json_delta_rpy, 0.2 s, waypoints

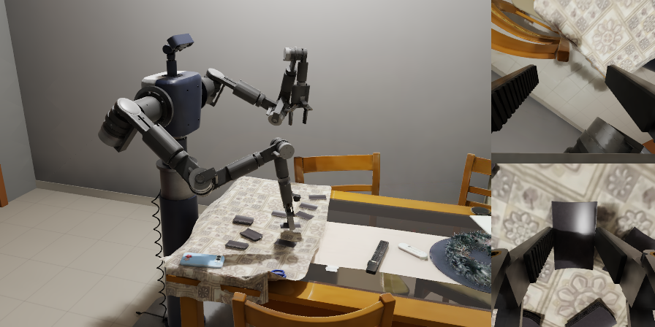R 576 -138 42, 17 7 -98, 39 -92 0, 48. L 462 382 309, -5 -1 -100, -67 -74 4, 75. Camera 950 -1673 869, -32 88 -34, 94 35 0

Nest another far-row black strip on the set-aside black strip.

{"right": {"position": {"x": -6.9, "y": 18.8, "z": 0.0}, "rotation": {"roll": 0.0, "pitch": 0.0, "yaw": 0.1}, "grip": 0.58}, "left": {"position": {"x": -0.2, "y": 0.3, "z": 0.0}}}
